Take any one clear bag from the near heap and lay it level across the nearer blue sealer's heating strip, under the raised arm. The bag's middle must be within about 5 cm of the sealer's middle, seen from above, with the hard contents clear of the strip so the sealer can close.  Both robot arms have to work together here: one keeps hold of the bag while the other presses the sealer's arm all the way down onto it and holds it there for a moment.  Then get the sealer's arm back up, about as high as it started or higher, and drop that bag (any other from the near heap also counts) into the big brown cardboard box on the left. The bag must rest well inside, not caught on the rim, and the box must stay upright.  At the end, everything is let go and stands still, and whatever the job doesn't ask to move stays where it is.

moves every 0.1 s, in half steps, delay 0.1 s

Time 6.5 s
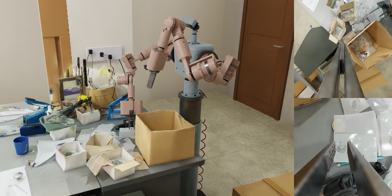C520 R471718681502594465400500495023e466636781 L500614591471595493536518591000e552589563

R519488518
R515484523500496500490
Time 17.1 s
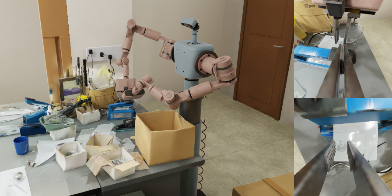C520 R455703764502594466400499493023e464567831 L462691752473558577594499534000e537657644

L503506499
L503506499
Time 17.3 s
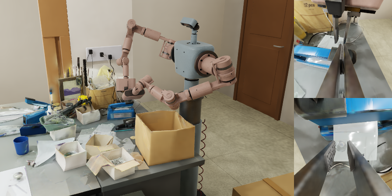C520 R455703764502594466400499493023e464567831 L462692752473558577594499534000e537657644

L502506501
L502506501
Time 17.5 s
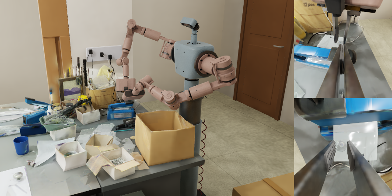C520 R455703764502594466400499493023e464567831 L462692752473558577594499534000e537657644

L503506499e509510505
L503506499e509510505
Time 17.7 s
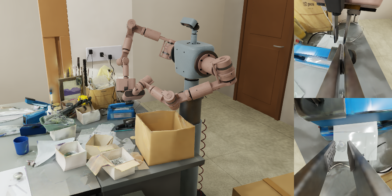C520 R455703764502594466400499493023e464567831 L462692752473558577594499533000e537657644

L502508501
L503508499
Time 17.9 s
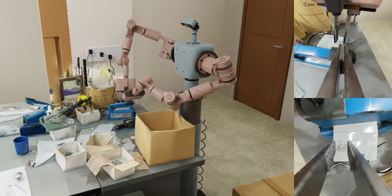C520 R455703764502594466400499493023e464567831 L462692752473558577594500534000e538658645

L503506499
L503506499
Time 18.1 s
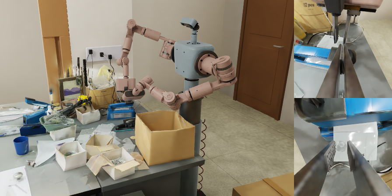C520 R455703764502594466400499493023e464567831 L462692752473557577594500534000e538658645

L503506499
L503506497
L503506497
L503506499
L503506499
L503504499
L503504497
L503506497
L503506499
L501506498
L503506499
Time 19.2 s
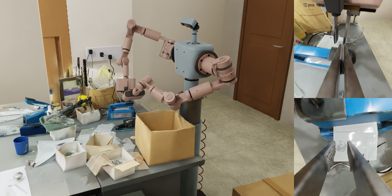C520 R455703764502594466400499493023e464567831 L462692752473557577594500534000e538658645

L503506497
L503506497
L503506499
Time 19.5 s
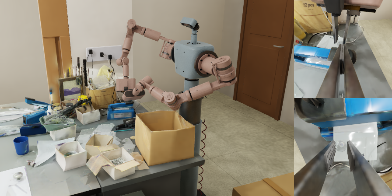C520 R455703764502594466400499493023e464567831 L462692752473557577594500534000e538658645

L501506498
L499494497
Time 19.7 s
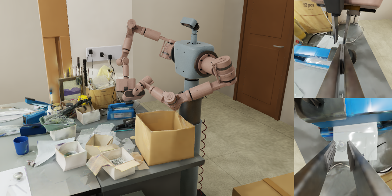C520 R455703764502594466400499493023e464567831 L462692752473557577594500534000e538658645

L499482497
L496474499
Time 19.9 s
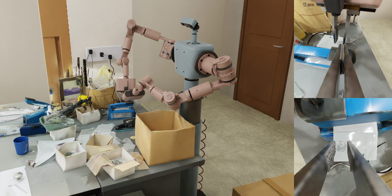C520 R455703764502594466400499493023e464567831 L462692752473558577594499533000e538658645

L494472500
L496482500
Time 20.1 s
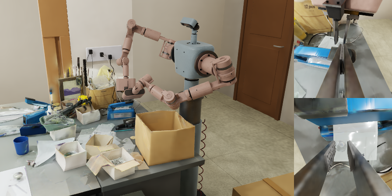C520 R455703764502594466400499493023e464567831 L462690752473558577594499533000e537657645

L494482500
L492478499
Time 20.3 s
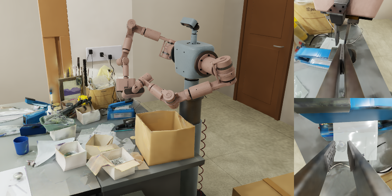C520 R455703764502594466400499493023e464567831 L461688752473558577594499533000e536655645

Re499506508 L490472498
Re499506508 L490472498
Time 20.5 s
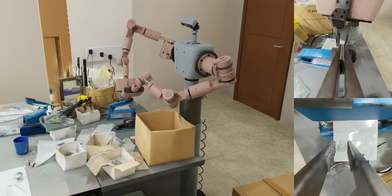C520 R455703764502594466400499493023e464567831 L461686752474558577594499533000e535654645

R520488503503496497490 L480464497
R540476508507494494490 L470456495
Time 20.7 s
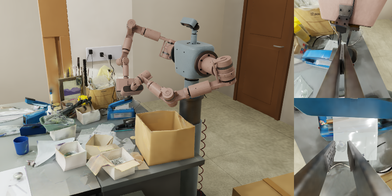C520 R456703764502594466400500493023e464567831 L459683751473558577594499533000e534652645

R553464511512490492490 L463442484e467448486
R561456514514490490490 L463434473e466442477
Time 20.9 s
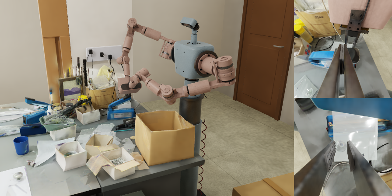C520 R461700764506595469401503490023e465564830 L456678750473559577594499533000e531647645

R563454515514490490490 L464438453496492500500
R565456516514490490490 L472446438493486497500
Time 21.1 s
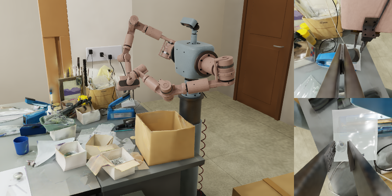C520 R467695766511596474401508487023e467559828 L452672747473559576594499534000e528642643

R565456516514488490490 L477452431493488497500
R565454516514488490490 L477452430493488497500
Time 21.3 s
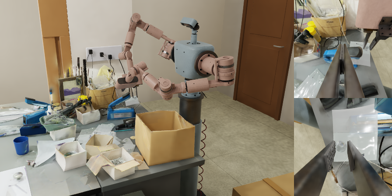C520 R474691768516597480402512484023e470555826 L450667741470562573592498539000e526639639

R560454512514490490490 L480452428493488497500e481456448
R560454510514490490490e515480493 L481452427493488497500e482452446
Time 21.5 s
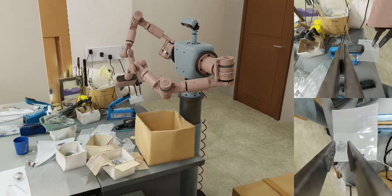C520 R480688769519597484403516481023e472552824 L448664735469563571591498542000e525637636

R555448491511488493490e515482495 L475446414491486496500
R545442472505484498490 L473438407491484495500
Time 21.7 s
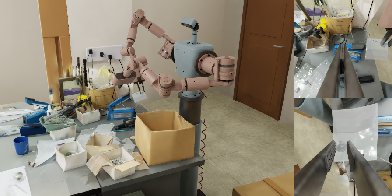C520 R488681770525596491405522478023e474548822 L446657725466566567588497547000e523630629

R524438441493484506490 L472434404491484495500
R509438418484486513490 L473434402491484496500
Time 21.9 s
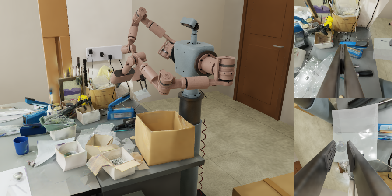C520 R493675766526596493407523473023e477546821 L443651716464569562585497552000e522625625

R502438409484488515490 L474432403491484496500
R498438408484488515490e512488490 L473432402491484495500e495424462
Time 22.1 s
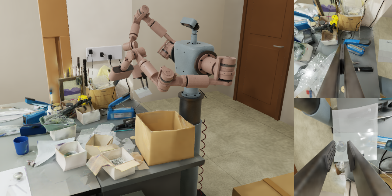C520 R494669757522597488407517467023e480542819 L441645706462572558582498557000e521619621

R496440409484488513490e505496491 L474434405491484495500e497422469
R496438407482486513490 L473434402489484494500
